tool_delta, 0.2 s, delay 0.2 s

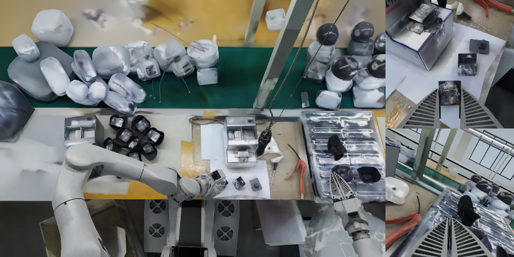R 586 1146 288, -5 31 95, 89 -42 18, 3. L 127 1228 279, 47 84 27, 50 0 -87, 37. Camera 1263, 0 92 40, 100 0 0

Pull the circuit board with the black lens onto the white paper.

R501500495500500500576 L501500498500500500535
